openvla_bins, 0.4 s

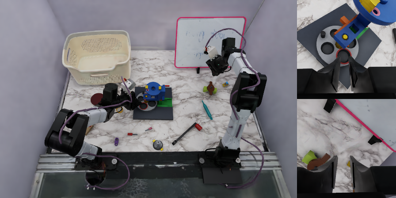R 399 -160 1075, -11 7 99, 77 -63 13, 28. L -54 12 970, 77 -24 59, 63 44 -63, 20. Camera 940, 1 -49 -87

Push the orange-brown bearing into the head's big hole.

130 129 127 127 129 125 81 128 128 128 128 128 128 54
